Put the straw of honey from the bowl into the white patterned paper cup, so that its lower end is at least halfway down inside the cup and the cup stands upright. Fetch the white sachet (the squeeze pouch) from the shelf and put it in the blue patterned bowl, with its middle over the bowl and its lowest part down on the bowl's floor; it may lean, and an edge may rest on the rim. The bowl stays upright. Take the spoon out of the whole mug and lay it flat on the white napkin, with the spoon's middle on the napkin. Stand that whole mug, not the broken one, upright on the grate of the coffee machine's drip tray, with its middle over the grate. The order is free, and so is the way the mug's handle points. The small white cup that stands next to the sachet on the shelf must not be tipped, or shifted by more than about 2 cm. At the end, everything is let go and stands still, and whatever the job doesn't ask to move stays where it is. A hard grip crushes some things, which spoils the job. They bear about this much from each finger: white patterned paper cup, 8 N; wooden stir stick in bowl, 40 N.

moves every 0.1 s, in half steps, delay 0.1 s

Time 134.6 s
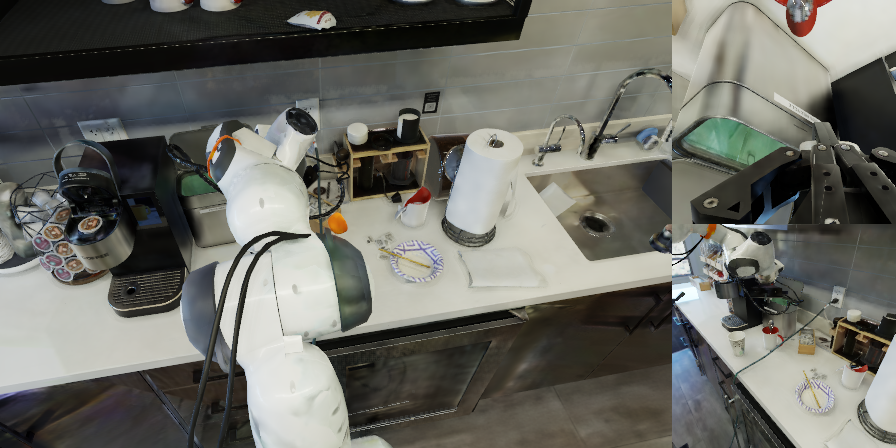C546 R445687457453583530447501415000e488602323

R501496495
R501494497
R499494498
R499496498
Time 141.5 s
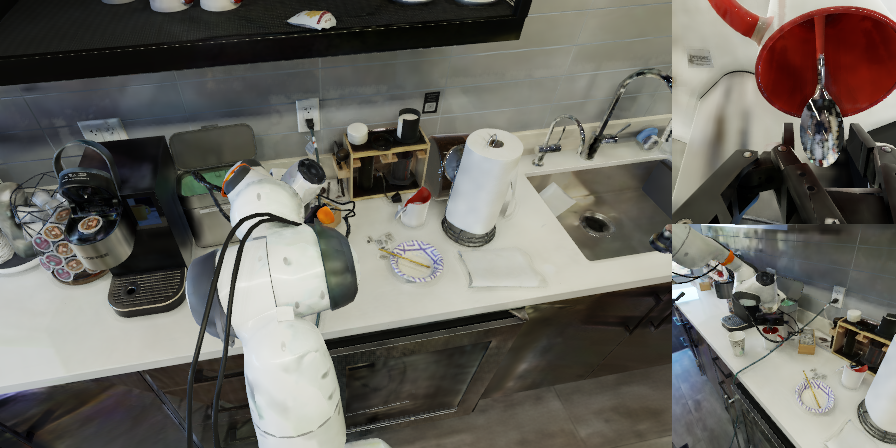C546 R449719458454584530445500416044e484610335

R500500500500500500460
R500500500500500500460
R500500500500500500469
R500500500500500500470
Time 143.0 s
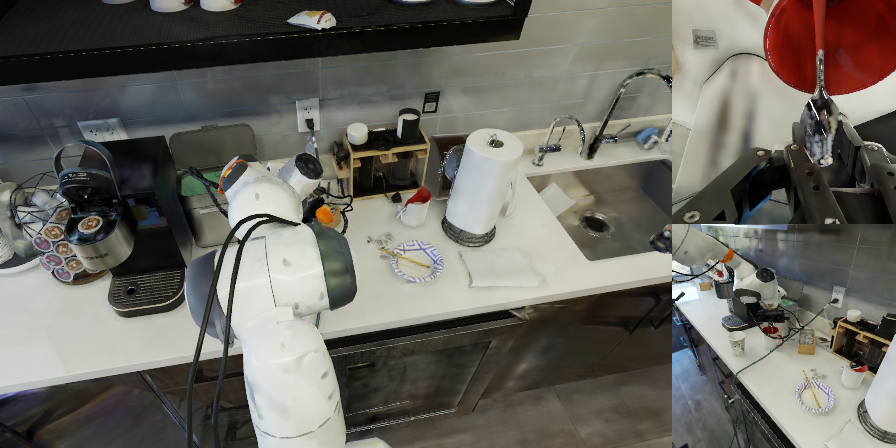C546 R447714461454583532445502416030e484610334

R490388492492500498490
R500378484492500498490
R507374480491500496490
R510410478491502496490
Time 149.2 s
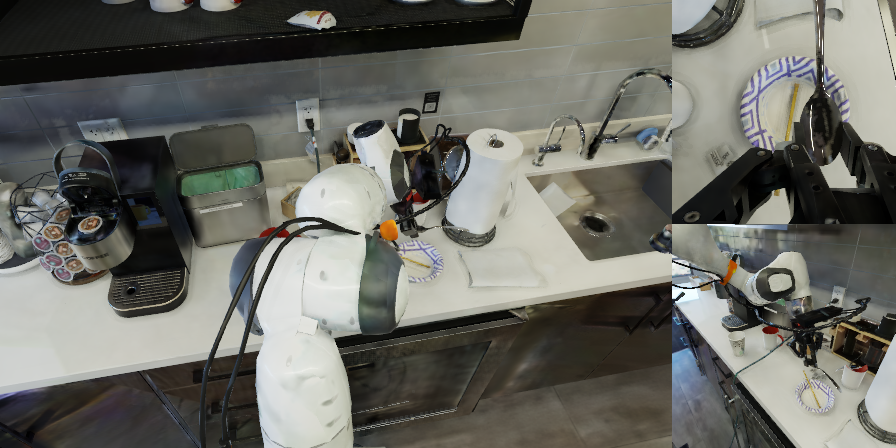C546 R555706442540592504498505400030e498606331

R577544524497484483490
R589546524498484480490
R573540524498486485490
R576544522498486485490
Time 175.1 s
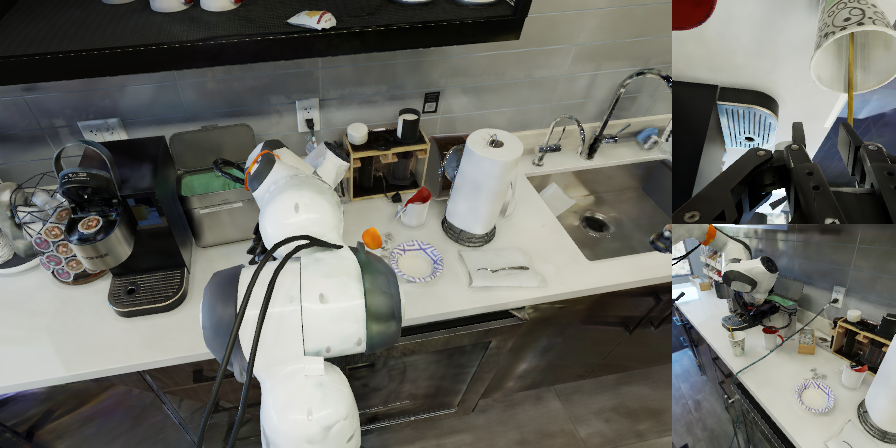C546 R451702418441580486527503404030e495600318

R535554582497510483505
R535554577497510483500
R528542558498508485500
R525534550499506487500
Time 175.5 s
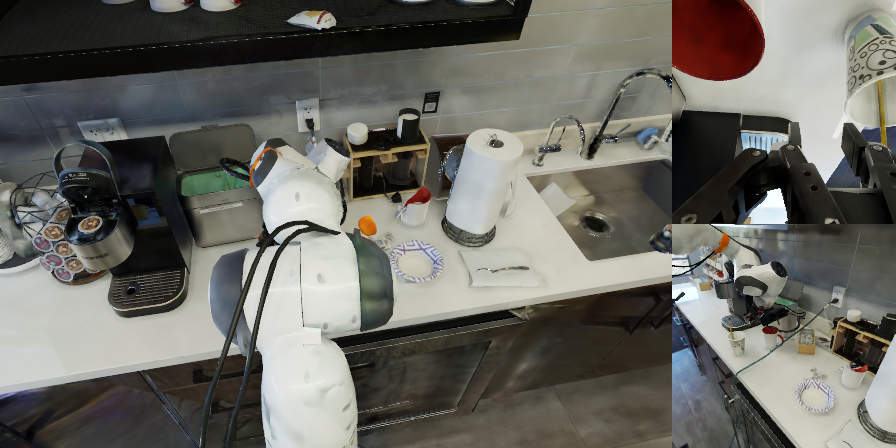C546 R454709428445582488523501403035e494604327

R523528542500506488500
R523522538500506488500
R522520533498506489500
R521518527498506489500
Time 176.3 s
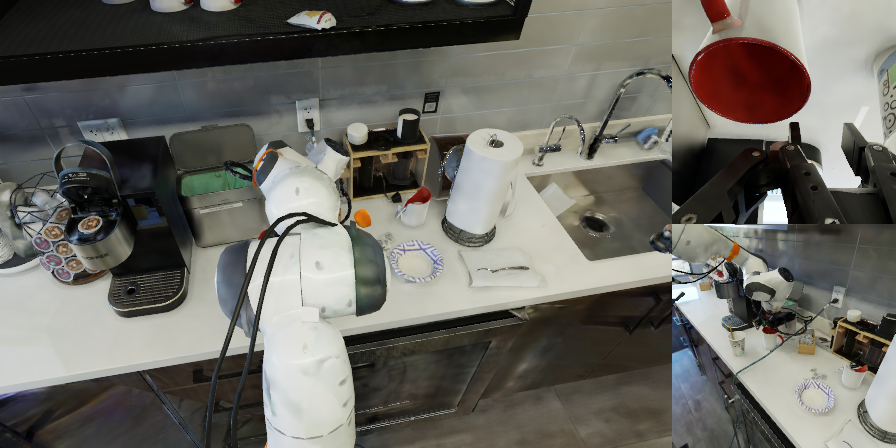C546 R457715437448585491519501402035e493609335

R518510517498504492500
R517508513498504492500
R515504510498502492500
R515502505498502492500
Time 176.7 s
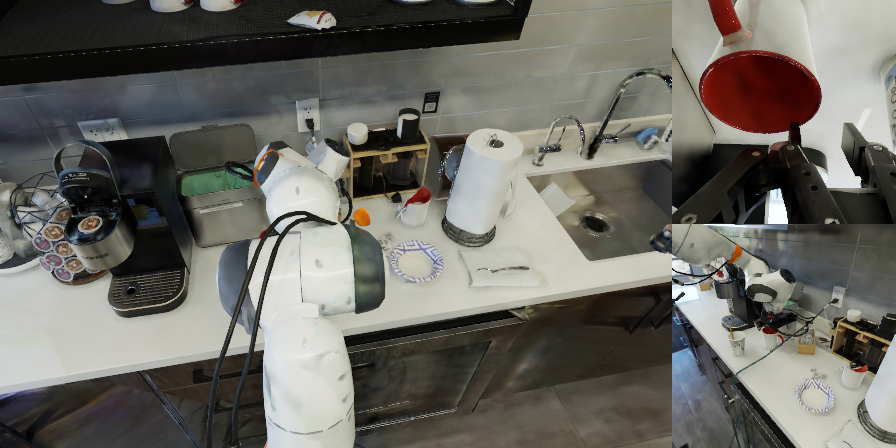C546 R457717439448585491519501402035e493610336

R514500503498502492500
R513500502499502494500
R514500501499502494500
R510500501
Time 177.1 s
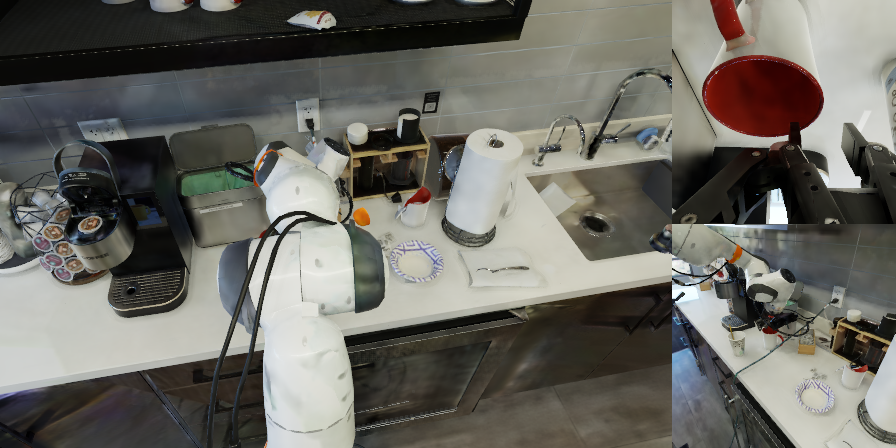C546 R458717440449586491518501402035e493610337

R507498500
hold
hold
hold
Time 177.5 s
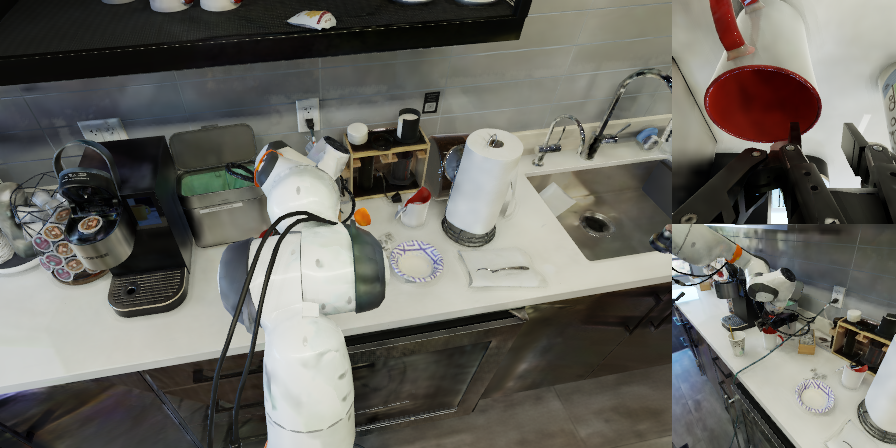C546 R460717440451587491518500402035e493610337

hold
hold
hold
hold
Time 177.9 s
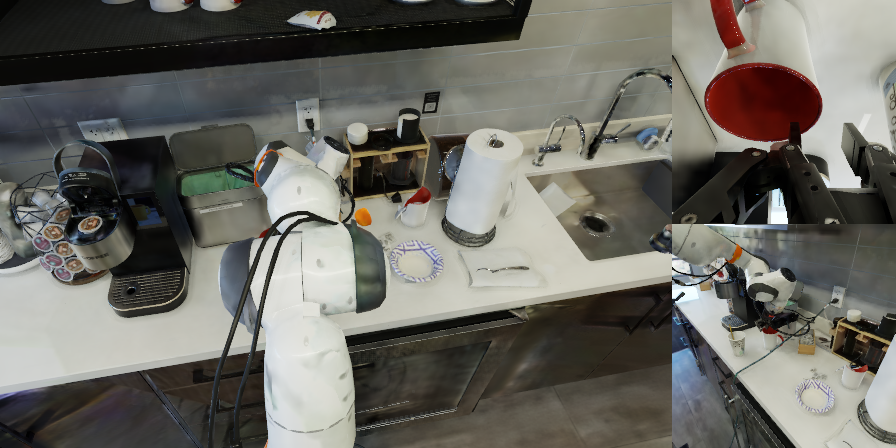C546 R459717440451587491518500402035e494611337

hold
R501522497
R499544498
R499554498
R499556498
R499548498
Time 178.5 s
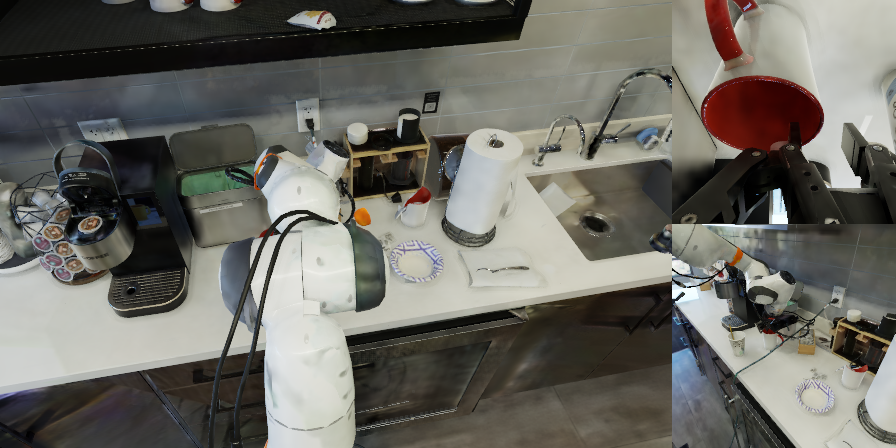C546 R459721440452587491517499401035e494611338

R499538498
R497524499502496503495
R497514499502496503495
R497508499
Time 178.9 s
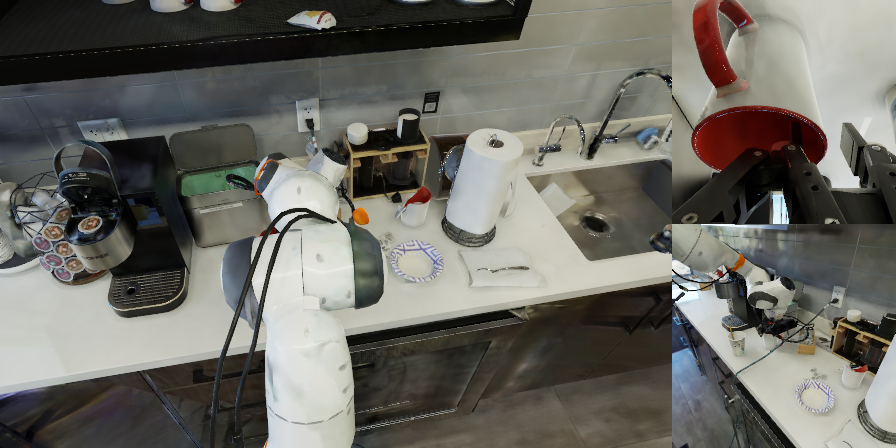C546 R459726440452587491516498401031e493613340

R498506501
R498506501
R498506501
R498506501
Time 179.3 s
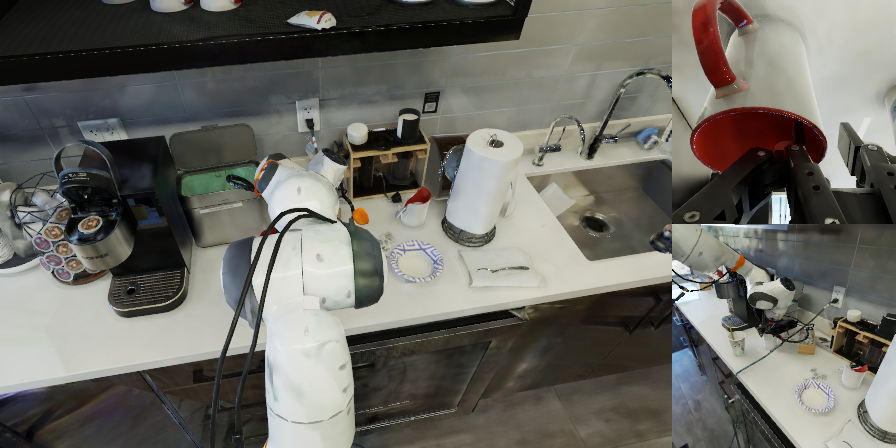C546 R459726440452587490517499401030e493613340

R497504499
R496502500
R496500500
hold
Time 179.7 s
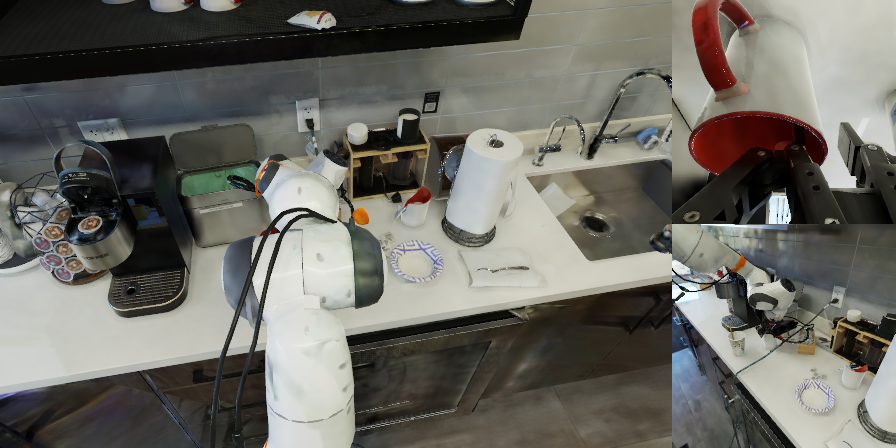C546 R459727440452587490518499402030e493613340

hold
hold
hold
hold
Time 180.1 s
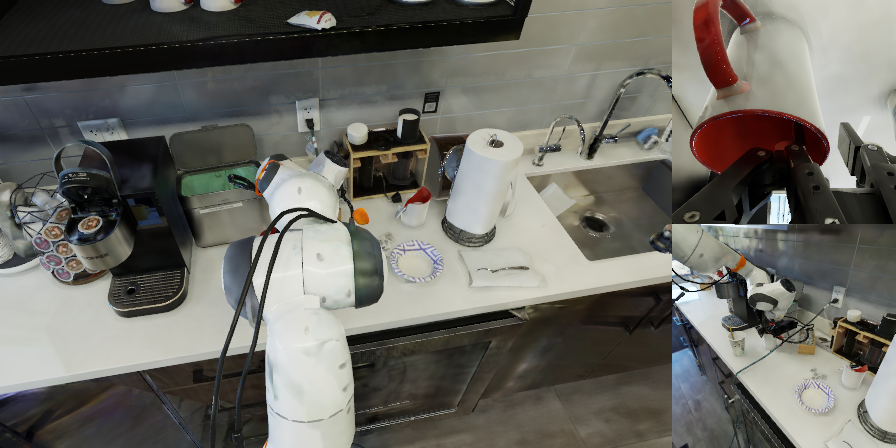C546 R459727440451587491518500402030e493614340

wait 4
R500498500500500500470
R500498500500500500470
R500498500500500500473
R500498500500500500483
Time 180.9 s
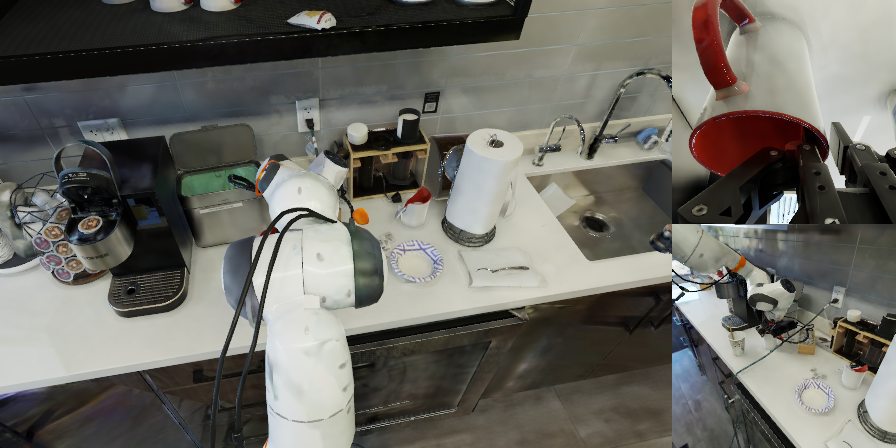C546 R459727440451587491518500402013e493613340

R502498499500500500491
R502498499500500500491
R502500499500500500491
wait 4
R502468499
R502438499
R500408500
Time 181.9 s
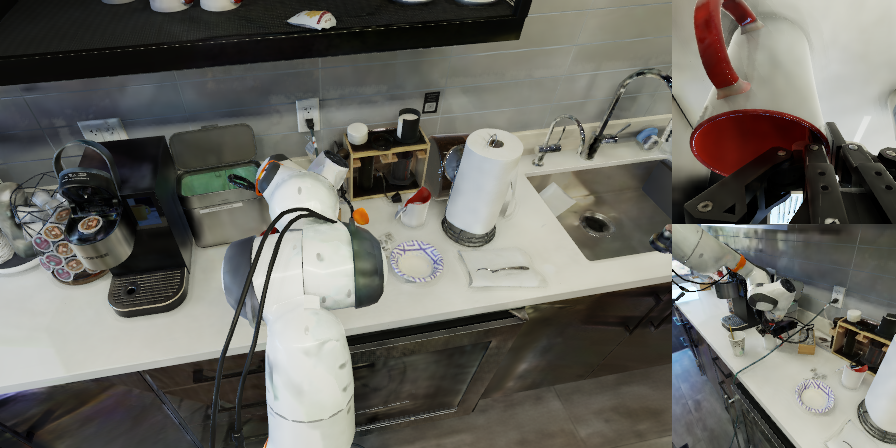C546 R459726440451587491518500402008e493613340

R500384496
R499402494
R501430495
R503460493495500496491
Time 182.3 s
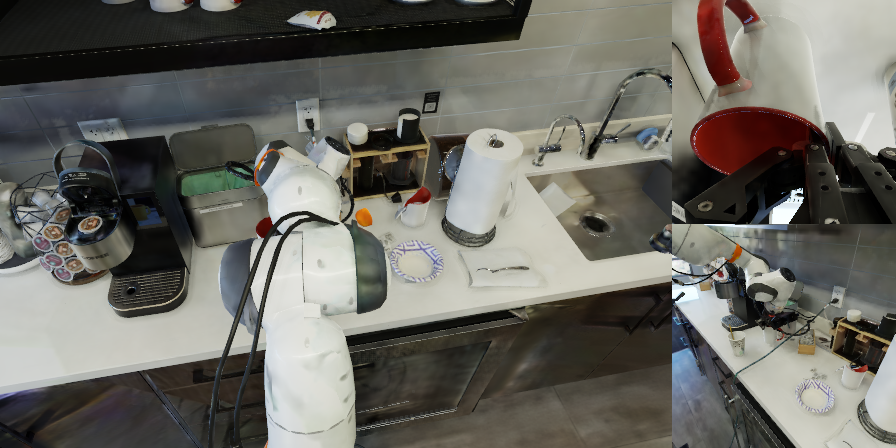C546 R458715441449586493518503402008e494610336

R505482492494500494491
R505488492492500495491
R505488492492500495491
R505486497495500496491
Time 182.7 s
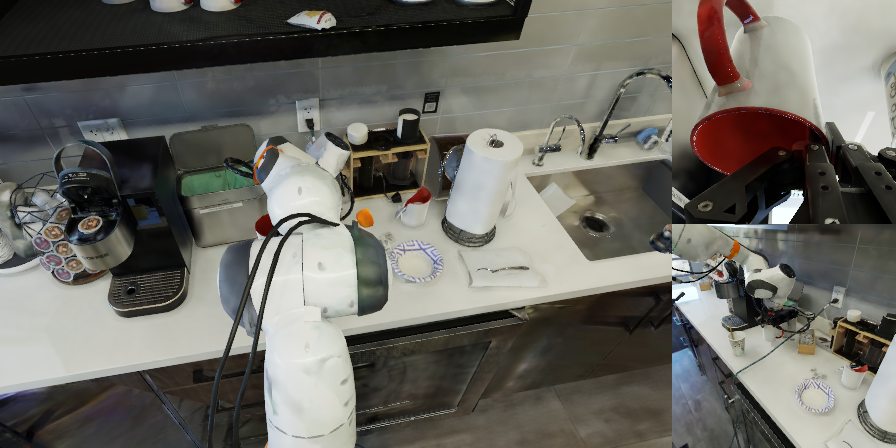C546 R459713440450586492518502402008e494609335

R503486501
R502488503
R501492502
hold
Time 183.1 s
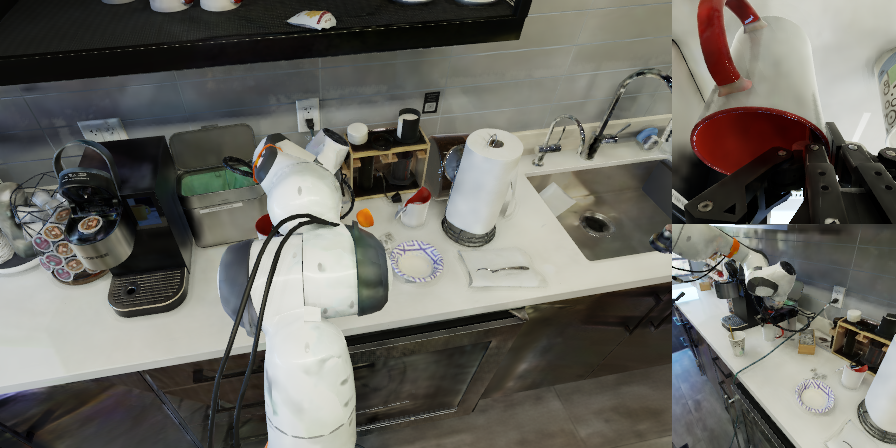C546 R459712440451587491518500402008e494609335

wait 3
R481502476
R461502454
R443500432
R445498440
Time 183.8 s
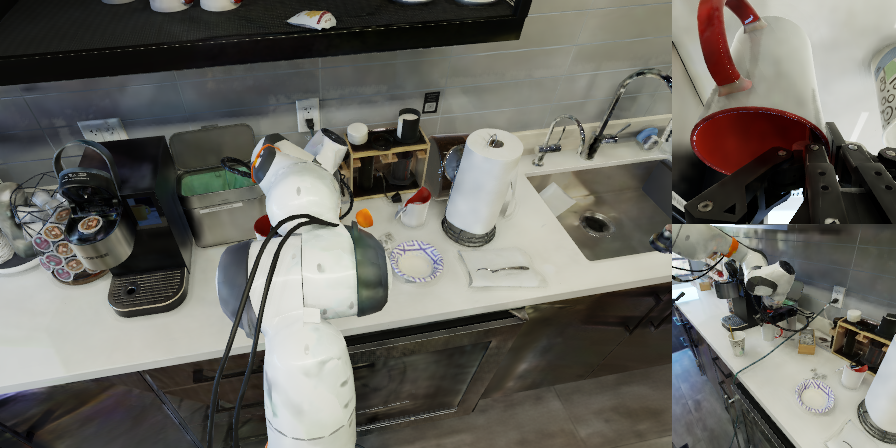C546 R457711437451587490518499402008e494608333

R438498439
R433498442504504500491
R425500438505506501491
R438502451505506501491
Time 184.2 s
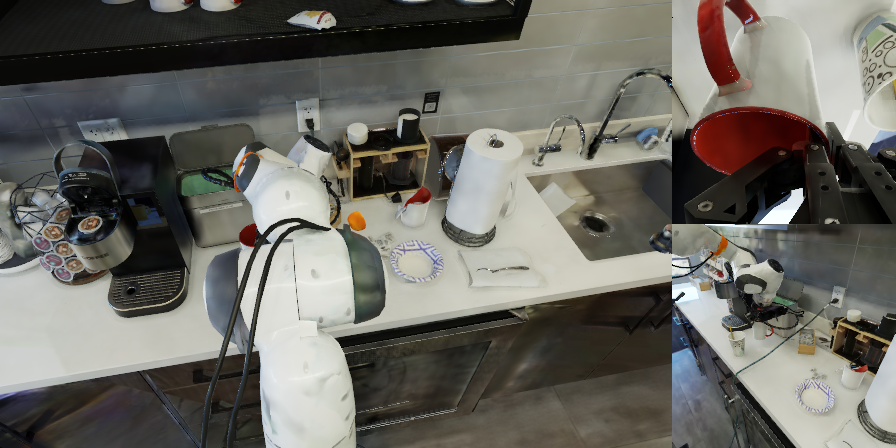C546 R449711429452587488520497402008e492605328

R430502458505506501491
R423500465507506503491
R412500466507506503491
R426502474507506503491
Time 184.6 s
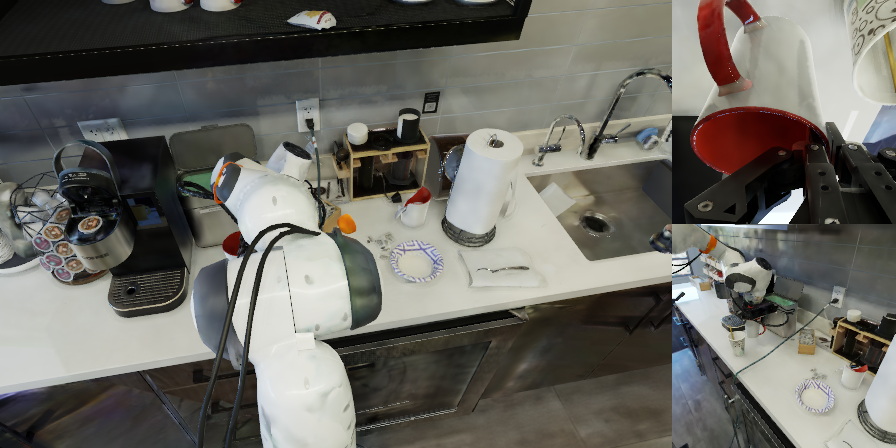C546 R439711422453587487520497402008e490602324

R421502477505506504491
R417502482505508504491
R405502482505508504491
R423502488505506504491
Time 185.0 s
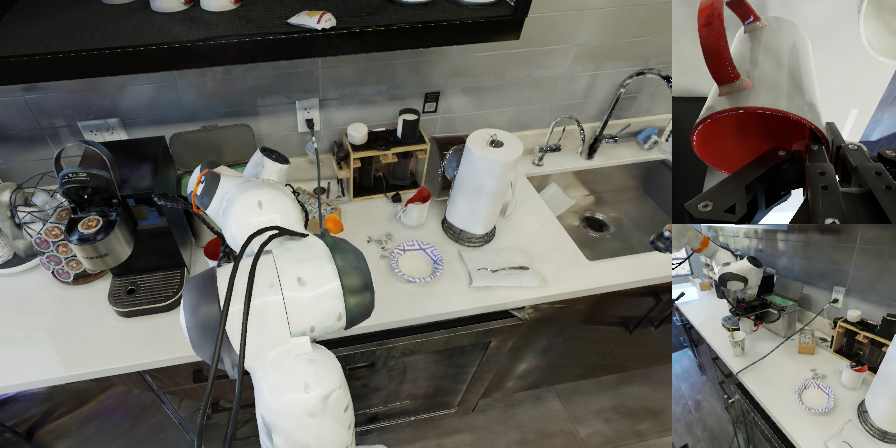C546 R428711418453587487520497402008e488602322

R417502487505506504491
R414504489505506504491
R405506489506508506491
R419508493506506506491
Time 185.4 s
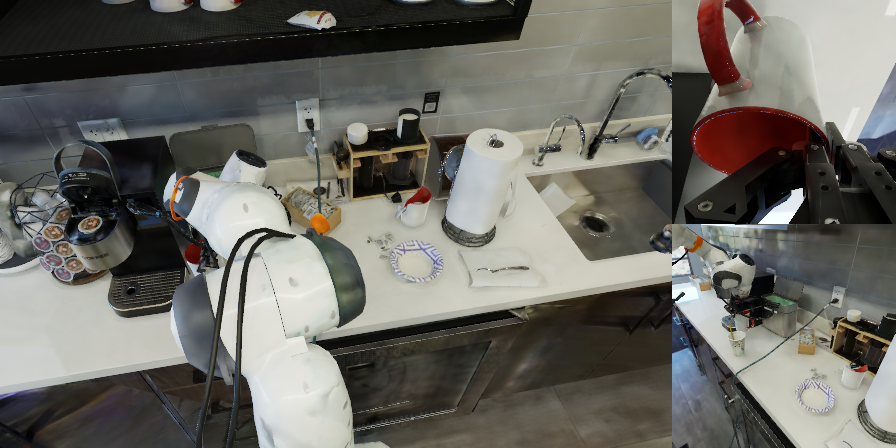C546 R417710415453588488520497402008e485602321

R414510493505506504491
R411512495503506505491
R400512497503506505491
R396514502503506505491
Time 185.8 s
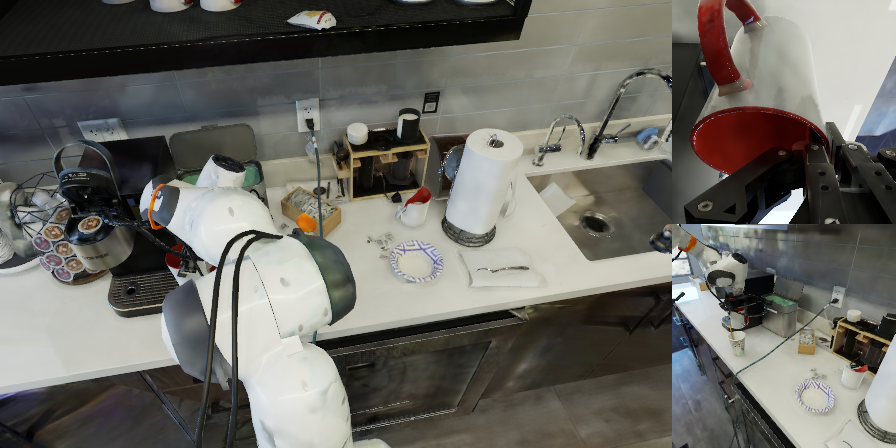C546 R406710411453587488520498402008e483602321

R399514507503506505491
R409516512505506504491
R430514516505506504491
R443518518504504502491
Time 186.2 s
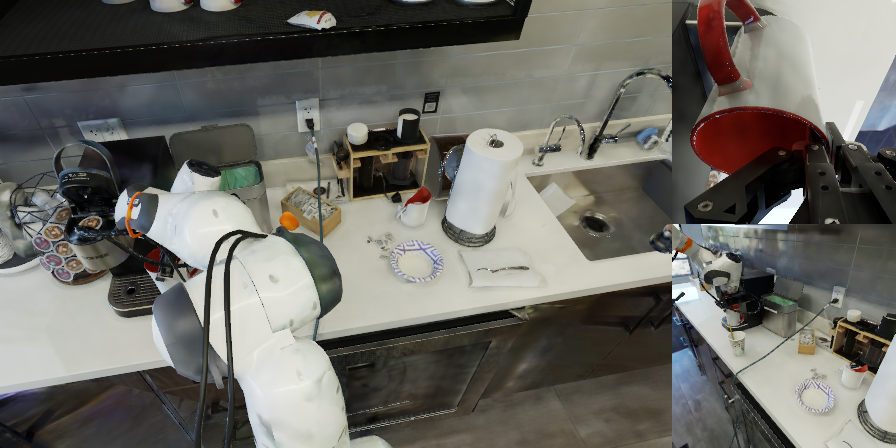C546 R394710409452587489520498402008e479604323

R453520519504504502491
R459522520504504502491
R460522519504504502491
R462522518505504501491
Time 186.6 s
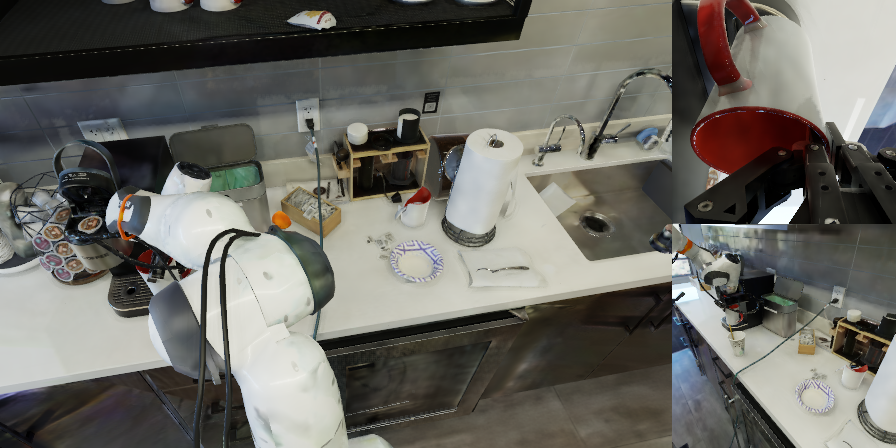C546 R389711409452587488519498402008e477605324

R468524517505504501491
R474526515505504501491
R479528515
R481524516
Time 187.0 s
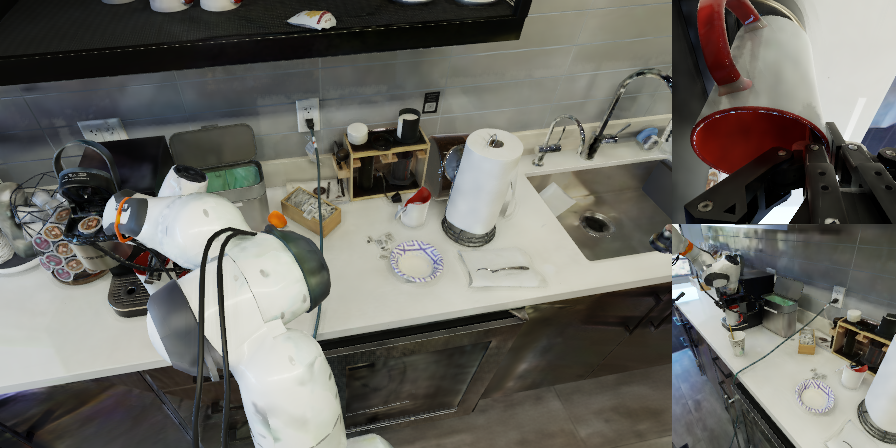C546 R387714409452587489519498402008e476606326

R483520515
R483514515505502501523
R483510515505502501523
R483510515505502501523
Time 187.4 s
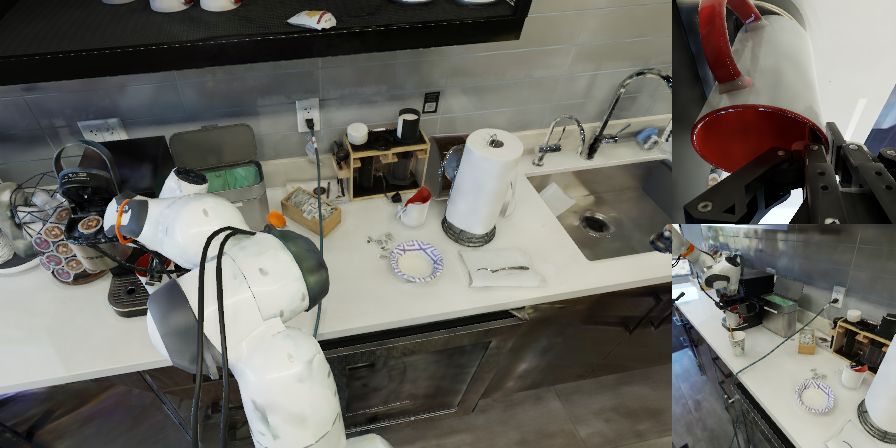C546 R387715410452587489519498402013e476607327

R486514511504502502513
R490520506503502501505
R493520504
R497516502
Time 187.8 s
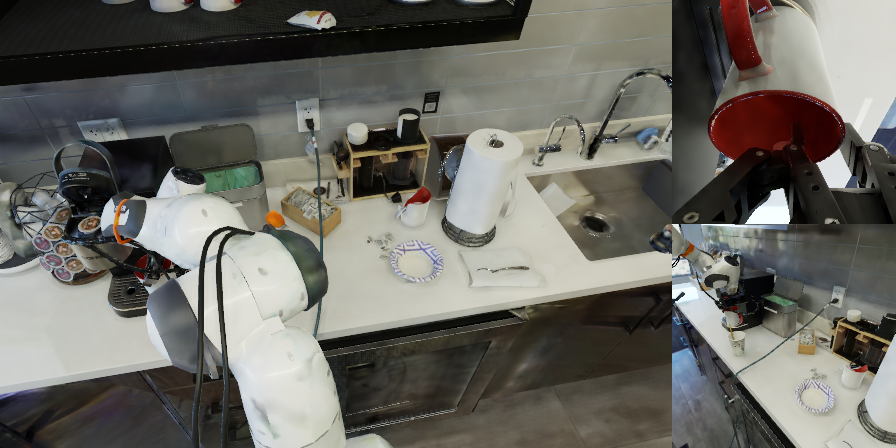C546 R385715411451587491518500402031e475607327

R498508501
hold
R500496500
R500494500
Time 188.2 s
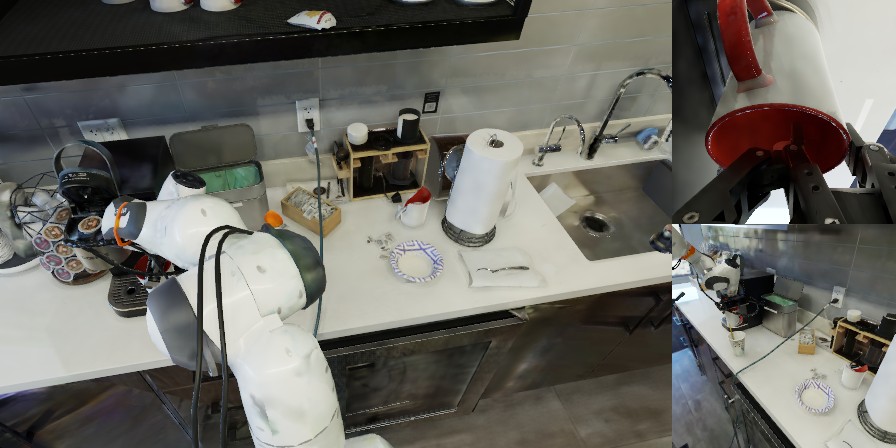C546 R385717411451587491518500402031e475608328

R500496500
R500496500
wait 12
R524458502
R548416506
R575384513499506498500
R598366516498512497500
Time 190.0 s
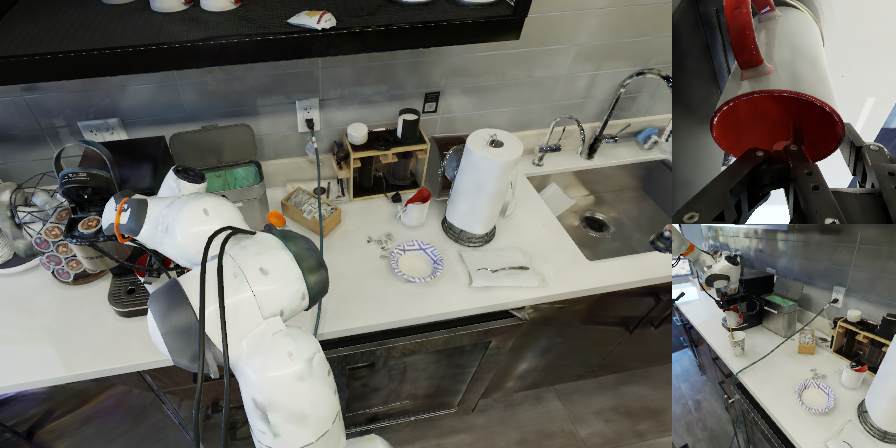C546 R386711413450586492517501402031e477606326

R614368518498520492500
R619380515497524490500
R621394511496526486500
R622402509495528484500
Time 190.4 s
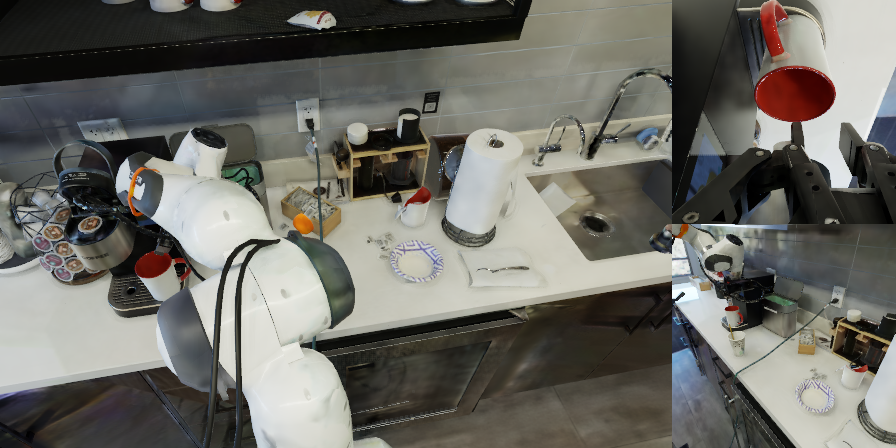C546 R400690419449586497508502400031e484600317

R623406510493528485500
R621406511495528487500
R621402516496530489500
R619400519497530490500
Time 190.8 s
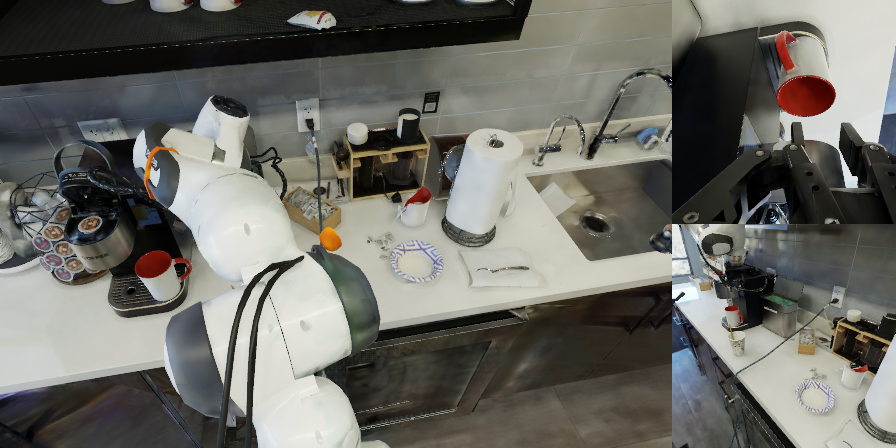C546 R416673422452587504494501400031e489597309

R618398522498530492506
R617398523499528494506
R616398526499528498507
R614398527500528500500
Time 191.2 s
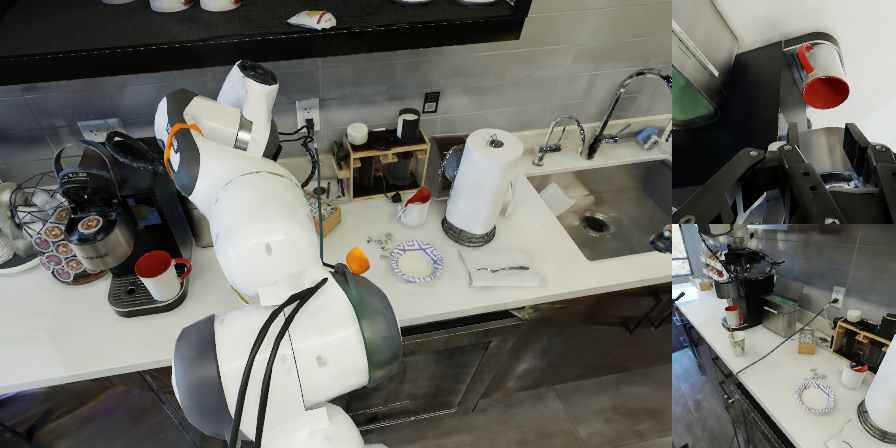C546 R432656426452587512480502402038e493595302

R615398529500528504507
R611398529501528506505
R608398528503528512509
R604396529505526516505
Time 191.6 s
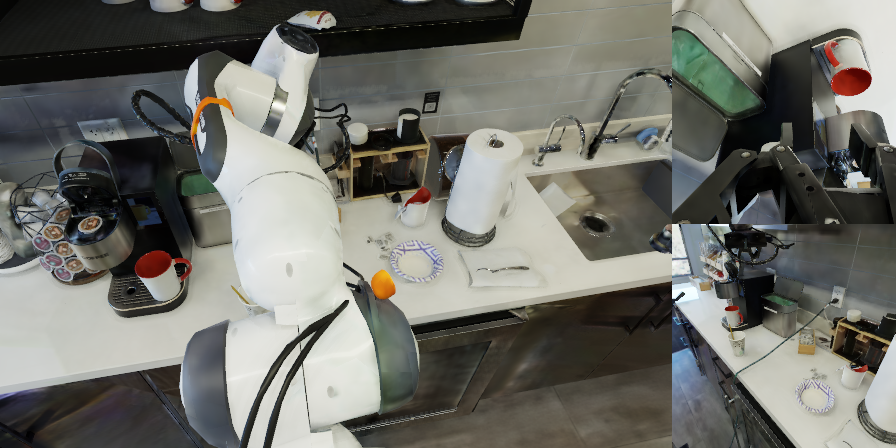C546 R448639431452585522466505406046e497594298

R600394531505526520510
R600394531506526522506
R598394532507524524512
R599394534508524525507
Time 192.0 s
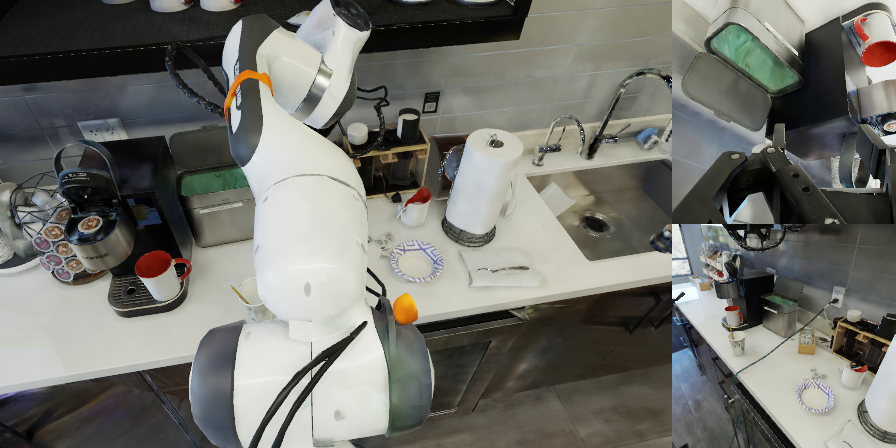C546 R464622436447577534453507412056e499594296

R598394535508524525512
R599394536508524525506
R599394536508524525511
R598396539508524525506
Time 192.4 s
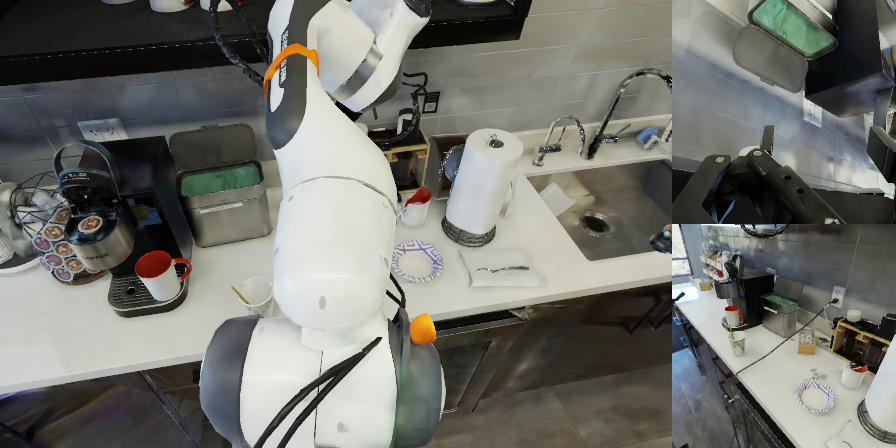C546 R479604441442566547442507419070e501594295

R598398544508522525511
R599400548508522525506
R598400558507520524510
R596400566505520520505
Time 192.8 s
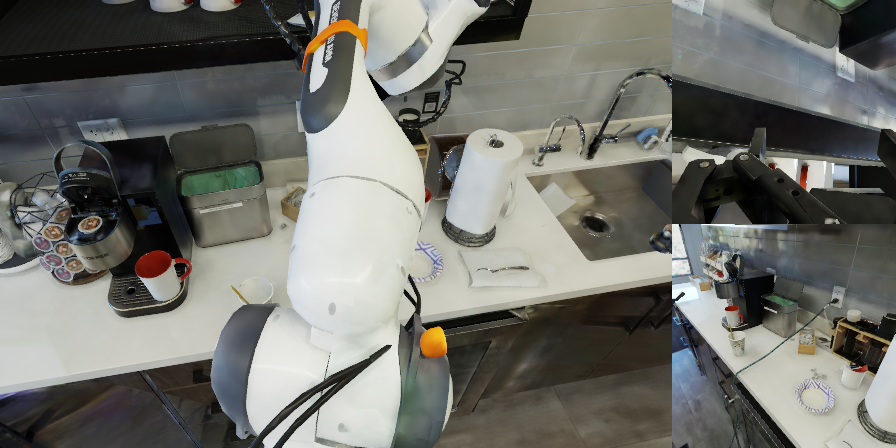C546 R494586445440553560432505427083e503594298

R583404588501514513500
R570414600497508507500
R546444596494504501500
R526478578493502497500
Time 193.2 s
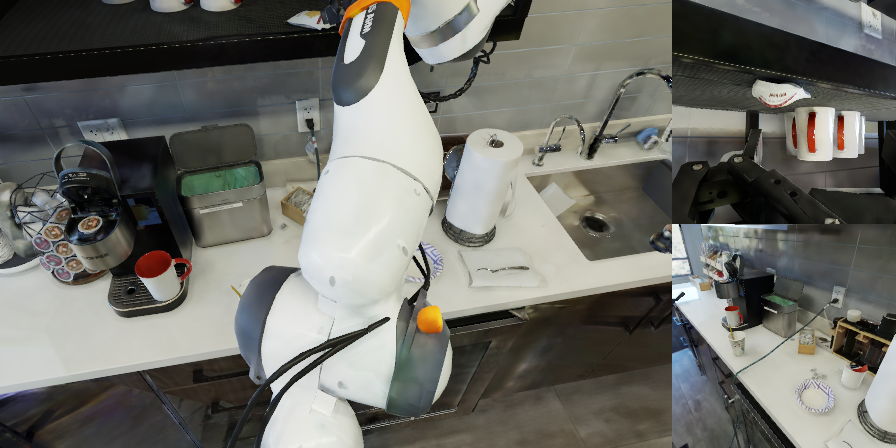C546 R506570452439544566426500432087e506597309

R510494555494502494500
R503506533494502494500
R506508517492502495500
R510508508493502497500
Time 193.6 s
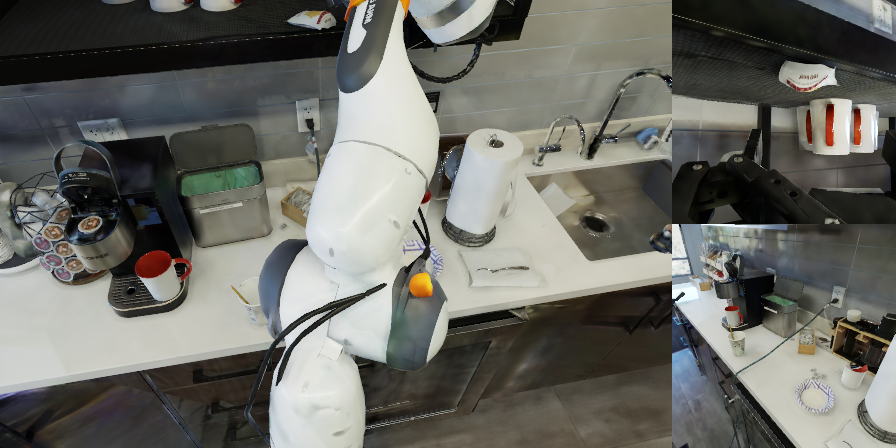C546 R507567459440545566426501432087e508602322

R511512507493502497500
R511510507
R507508508
R500502504
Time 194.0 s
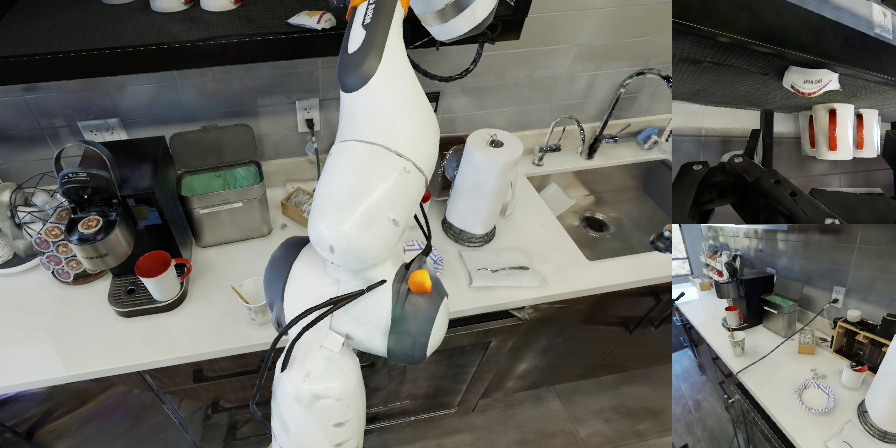C546 R508568460441547565426500433087e509603324

hold
hold
R500498496
hold
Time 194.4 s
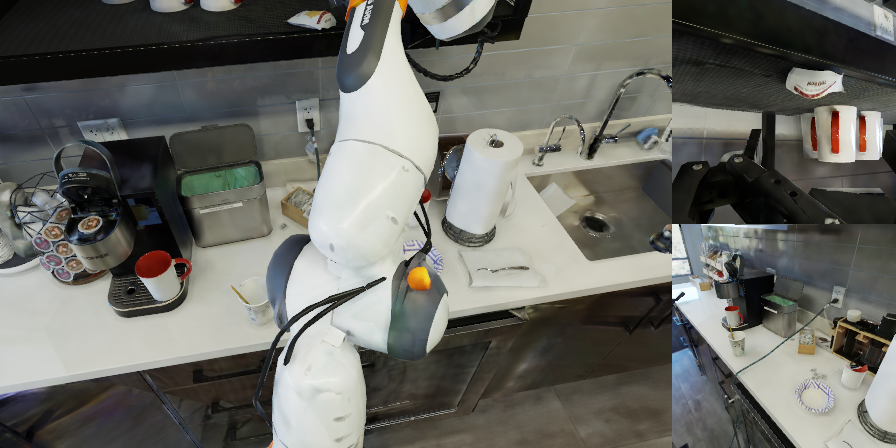C546 R508568461441548565426500433087e509604325

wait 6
R488526507503494505500
R477552516507490508500
R472558519509490507500
R459558532511490507500
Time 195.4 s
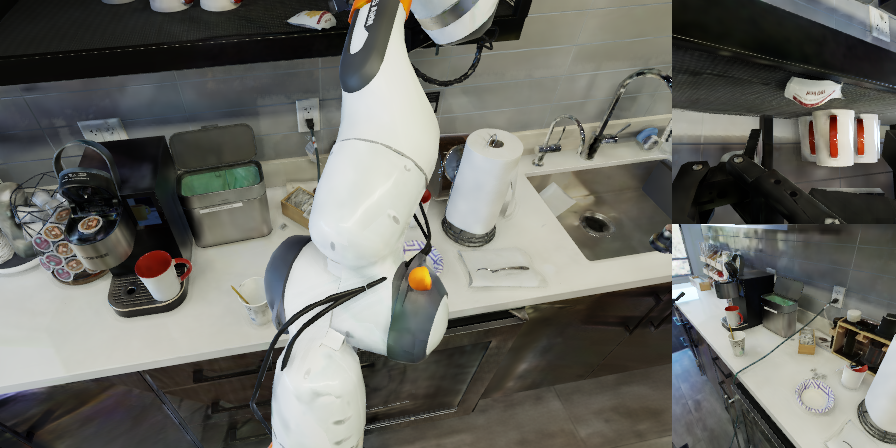C546 R508572461439547564427499432087e509603324

R445554537511490507500
R438538544510492505500
R437526550509496504500
R440512552510498501500
